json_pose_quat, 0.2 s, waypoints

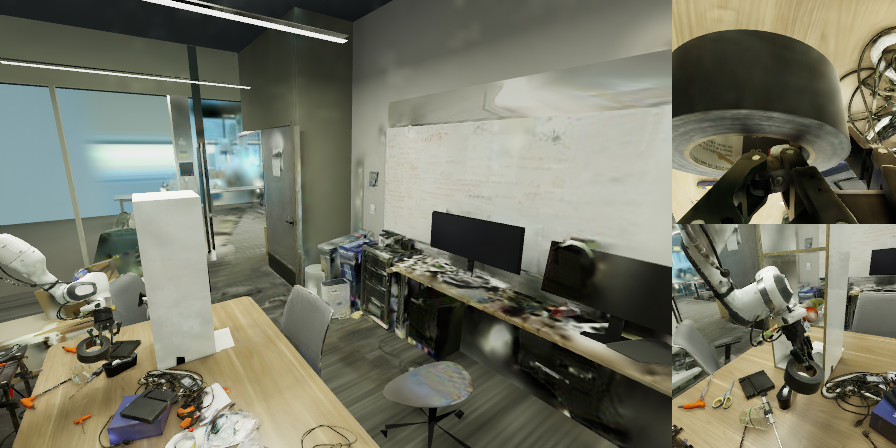R 589 -113 242, 1 -42 -91, 98 19 -7, 31. Camera 850 -1805 1152, 50 83 -24, 86 -51 0
{"arm": {"position": [0.589, -0.113, 0.242], "rotation": [0.142, 0.616, 0.757, -0.164], "gripper": 0.031}}

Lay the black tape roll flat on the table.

{"arm": {"position": [0.580, -0.146, 0.154], "rotation": [0.169, 0.724, 0.632, -0.219], "gripper": 0.000}}
